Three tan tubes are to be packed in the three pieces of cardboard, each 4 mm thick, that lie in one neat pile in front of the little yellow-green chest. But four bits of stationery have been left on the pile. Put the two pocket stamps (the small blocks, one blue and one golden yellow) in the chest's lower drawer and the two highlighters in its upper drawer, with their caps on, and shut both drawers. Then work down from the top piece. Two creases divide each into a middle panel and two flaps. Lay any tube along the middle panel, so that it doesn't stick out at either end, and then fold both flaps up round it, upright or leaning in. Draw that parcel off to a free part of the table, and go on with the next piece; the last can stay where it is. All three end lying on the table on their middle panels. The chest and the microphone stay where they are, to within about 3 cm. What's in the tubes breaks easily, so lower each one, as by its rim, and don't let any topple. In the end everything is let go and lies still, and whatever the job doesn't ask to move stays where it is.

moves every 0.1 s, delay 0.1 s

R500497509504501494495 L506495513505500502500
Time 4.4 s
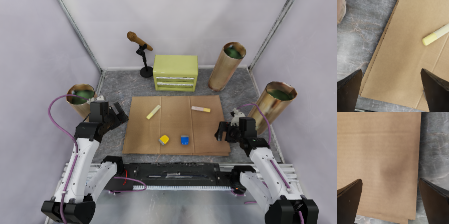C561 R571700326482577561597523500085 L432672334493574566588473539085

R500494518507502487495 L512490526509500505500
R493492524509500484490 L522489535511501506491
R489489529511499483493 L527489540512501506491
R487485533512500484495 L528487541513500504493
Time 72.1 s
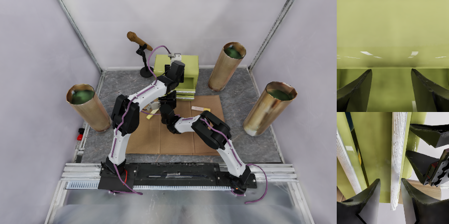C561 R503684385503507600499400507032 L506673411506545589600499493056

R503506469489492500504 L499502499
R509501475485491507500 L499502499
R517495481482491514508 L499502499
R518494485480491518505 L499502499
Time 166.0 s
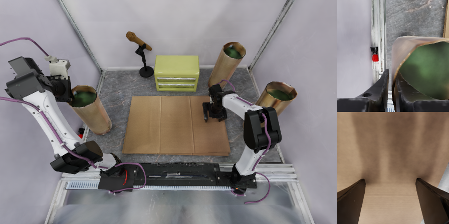C561 R562710352503598518600497500076 L392629344487575565598518498007

R484503499498501503500 L534449492517513510494
R481504499498501504500 L536448493518514510494
R478504500498501505500 L535446492520514512494
R477504500498500505500 L530452492518512510494
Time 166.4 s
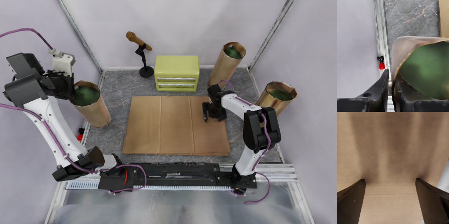C561 R562710352505598519600495499076 L400620344490568573595528487007

R477505500498500505500 L533450490520513513494
R480505500497500505500 L535447490522513515494
R484505500497500505500 L542450490524516517494
R486504501497500505500 L544450490526516517494
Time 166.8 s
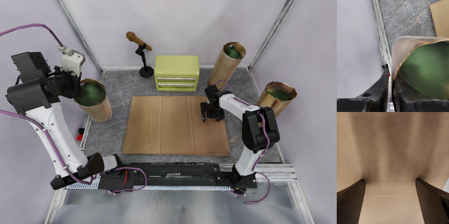C561 R559710352505598519600496499076 L411614343497561579588539474007

R486504501498500505500 L542458491525516515494
R486504500498500505500 L540465493523515513494
R486504501498500505500 L528470497520510509494
R486503501498500505500 L527472499520509508494
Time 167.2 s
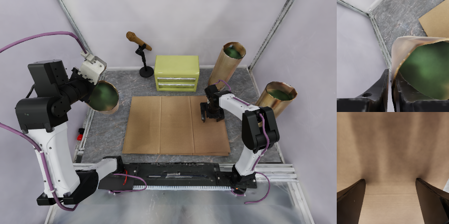C561 R559710352505598519600496499076 L428611341510553584574553458007

R487503501498500505500 L528471500522509508494
R488503500498500504500 L523470499522507506494
R491502500499500504500 L526469498523509504494
R492502500499500503500 L525468498524508503494
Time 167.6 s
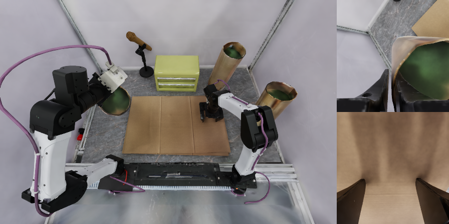C561 R557710352503598517600497499076 L440613340520550584560562449007

R494502500500500503500 L521470500523506502494
R495502500 L527473499521508501494
R495502500 L527474501521507499494
R497501500 L525475501520507499494
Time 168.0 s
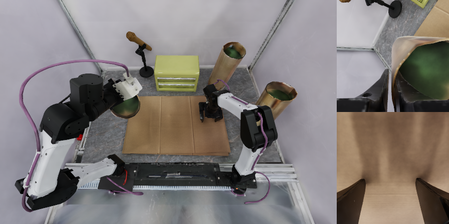C561 R556710352501599517600499498076 L452615340528545585545572447007

L529477499520509498494
L528476500519509497494
R502501500 L528475500519509497494
R502501500 L530476500518510496494
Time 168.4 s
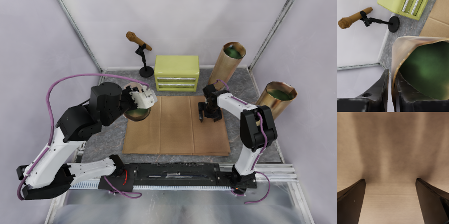C561 R555710352500599517600500499076 L465619339539543581529578445007

R502501500 L531477501518510496494
R502501500 L532479501517511496494
R502501500 L535480501517512496494
R502501500 L536481501516512496494
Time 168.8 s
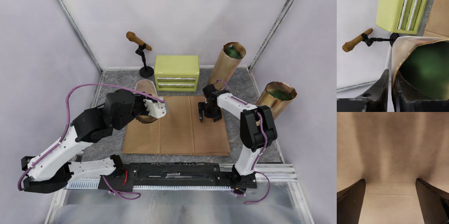C561 R555710352500599517600500499076 L477623338548540578516583447007

R502501500 L537480499515513496494
R502501500 L540480498515515495494
R502501500 L542479498515516494494
R502501499 L542478498515517493494
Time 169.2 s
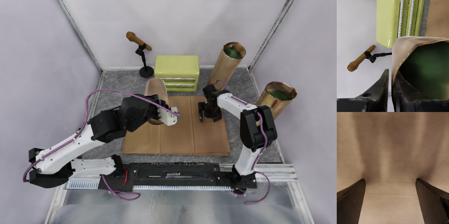C561 R555710352500599517600500499076 L489628338556540572502587450007

R502501499 L529472499513512491494
R502503500 L522474499512510491494
R502504500 L516475499511508491494
R502505500 L514479499511507492494
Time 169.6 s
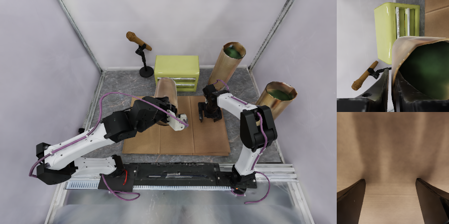C561 R555710352500599517600500499076 L498632337563540567493588453007

R502506500 L514480499510506492494
R502507500 L512478499510505491494
R502507500 L508475500509504490494
R502507500 L504472501509502489494
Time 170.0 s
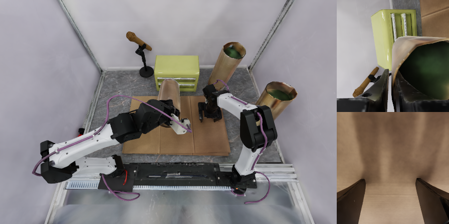C561 R555710352500599517600500499076 L502637337564542564487588455007

R502507500 L501472501508501489494
R502507500 L500473501508501489494
R502507500 L499474501507501489494
R502507500 L499473501507501489494
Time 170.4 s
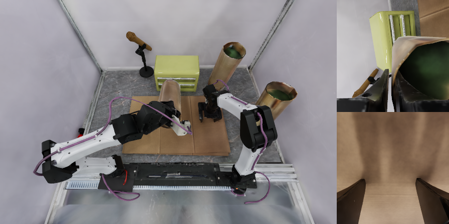C561 R555710352500599517600500499076 L502640337564543563485588455007

R502507500 L499469501508501488494
R502507500 L499465501508500487494
R502507500 L499463502508500487494
R502507499 L498462502508500487494
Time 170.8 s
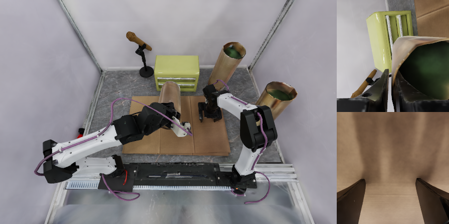C561 R555710352500599517600500499076 L502642337564544563484588455007

R502507500 L498462502508500487494
R502507500 L498462501508500487494
R502507500 L498464501508500487494
R502507500 L498469501506500489494
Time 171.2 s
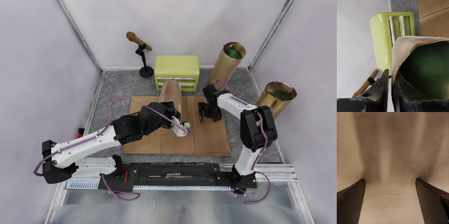C561 R555710352500598517600500499076 L502637337566539564488590457007

R502507499 L500479502505500492494
R502507500 L502491503502500497494
R502507500 L503499502
R502507499 L502503501
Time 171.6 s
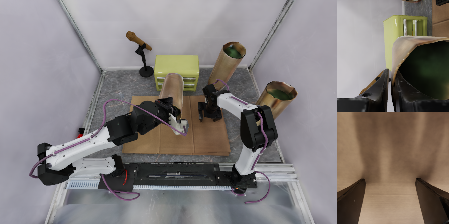C561 R555710352500598517600500499076 L502631337569531565495592462007

R502507500 L502503500
R502507500 L502503501
R502507500 L501502500
R502507500
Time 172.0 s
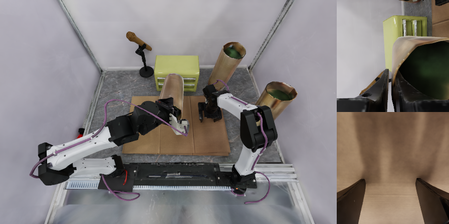C561 R555710352500598517600500499076 L502632337569532565494592461007

R502507500
R502507500
R502507500
R502507500 L503504501499499500494
R502507500 L506510502
R502507500 L512519505497498501494
R502507500 L516527508495496500494
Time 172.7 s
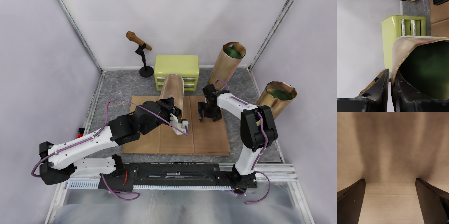C561 R555710352500598517600500499076 L503634337568533565492592461007

R502507500 L516532508496496500494
R502507500 L512534506497496499494
R502507500 L506534503499496499494
R502507500 L502530502501496498494
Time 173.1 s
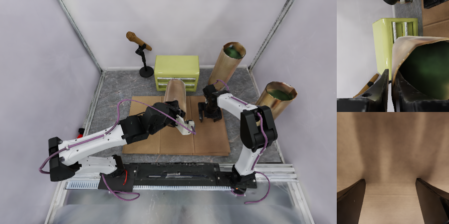C561 R555710352500598517600500499076 L508644339567538564490590457007

R502507500 L501528501502497497494
R502507500 L500527502503497497494
R502507500 L500529496507497497494
R502507500 L500530490510497498494
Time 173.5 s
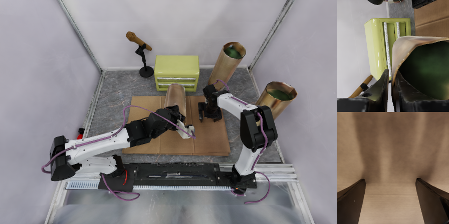C561 R555710352500598517600500499076 L508652339567536565492591458007

R502507500 L499534482513498500494
R502507499 L498537478514498501494
R502507499 L497539476515498502494
R502507500 L497540476516498502494
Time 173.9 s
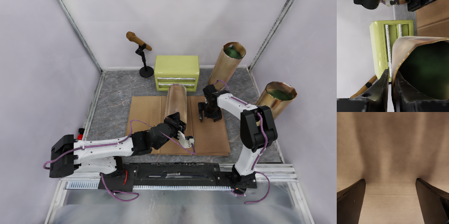C561 R555710352500598517600500499076 L509661332567526569490596473007

R502507500 L497540478516498503494
R502507499 L496538480516498502494
R502507500 L494527488511498501494
R502507500 L493523491510498500494
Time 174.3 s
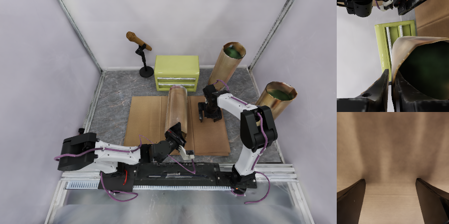C561 R555710352500598517600500499076 L511673324567518572485598490007

R502507500 L492520492508498499494
R502507500 L493520492508498500494
R502507500 L493518492508498502494
R502507500 L492515494506498501494
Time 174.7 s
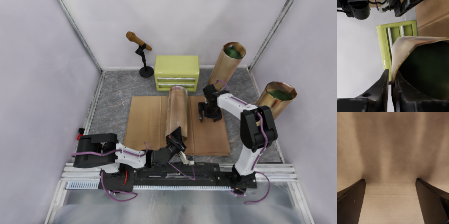C561 R555710352500598517600500499076 L511677322567511573486599497007

R502507500 L491513495505499501494
R502507499 L491513495505499502494
R502507499 L491511496504499503494
R502507499 L492511495505499503494
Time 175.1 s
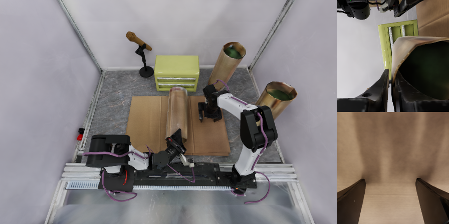C561 R555710352500598518600500499076 L512680321567508574488599501007

R502507500 L491512495505499504494
R502507500 L491514495505499505494
R502507499 L491512496504499505494
R502507499 L490508498503499505494
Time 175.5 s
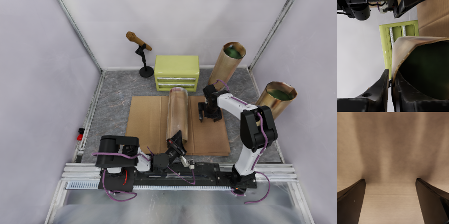C561 R555710352500598518600500499076 L512681320566505575488599504007

R502507499 L491508499502500505494
R502507499 L491509499502500506494
R502507500 L491510498502500506494
R502507500 L492510498502500507494
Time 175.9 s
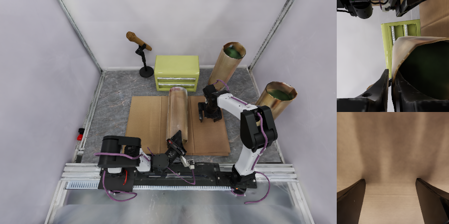C561 R555710352500598518600500499076 L511681320566503575490599505007

R502507500 L493510499501500506494
R502507499 L496508499501500505494
R502507500 L497508500500500505494
R502507500 L498508500500500505494
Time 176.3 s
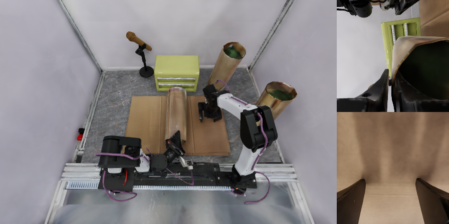C561 R555710352500598518600500499076 L510681320566503575488599506007

R502507499 L498508500500500505494
R502507500 L498507500500500504494
R502507499 L499507500500500504494
R502507499 L499507500500500504494
R502507499 L499507500500500504494
R502507499 L499507500500500504494
R503507499 L499506500500500504494
R502507500 L499506500500500504494
R502507500 L499506500500500503494
R502507500 L499506500500500503494
R503507500 L499506500500500503494
R502507500 L499505500500500503494
R502507500 L499505500
R502507499 L499504500
R502507500 L499504500
R503507500 L499504500
R502507499 L499504500
R502507499 L499504500
R502507500 L499504500
R503507499 L499504500
R502507500 L499504500
R502507499 L499504500
R502507499 L499504500
R503498496498500499500 L499504500499500502534
R504490493496500498500 L499504500499500502534
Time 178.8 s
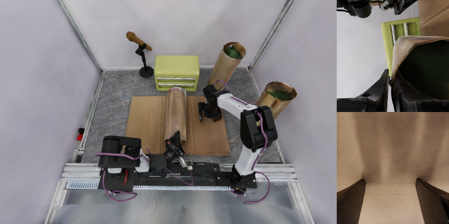C561 R555710352500598518600501499076 L509682320566504575485599507011

R502481492496499500500 L501503500498500500528
R500473490495499501500 L506490500498500491500
R513469495495499504500 L504489496498499490500
R528466502496499505500 L502490493498498491500
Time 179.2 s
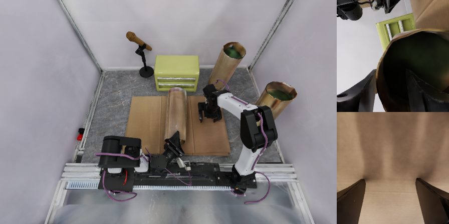C561 R554709351497599514600503499076 L508686320565510576476597508040

R537467508498499506500 L500490490498497491500
R548477508498500504500 L501490485498498492505
R550488504497498504500 L501489482498498492505
R549496501495496503500 L501489479498498492500
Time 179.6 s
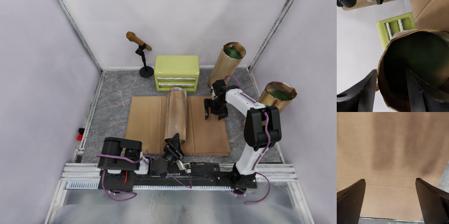C561 R564705354490599512599510496076 L507686315564510576475596508045

R536496499496496502500 L501490474498499494505
R522494499497496500500 L502493469499500496500
R510489498499496500500 L503479474498500495500
R505486498500496499500 L503463482498499492500
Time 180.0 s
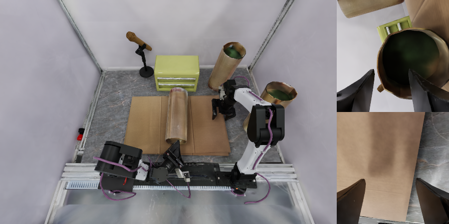C561 R572708354488599509599513496076 L507689305566514574468594512049

R506486499500497499500 L502446494497496489500
R506486499 L500439499497495488500
R506487499 L491453504492491488500
R505490499 L481468508486488487500
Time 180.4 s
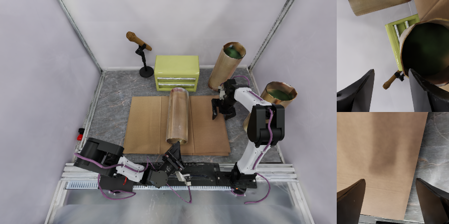C561 R572706354487599508599513499076 L506675304565511575473596510049

R503493498 L474479511482485485507
R503494499 L470484512479483483507
R503494501 L468486513478482482508
R503495502 L467488513478481482500
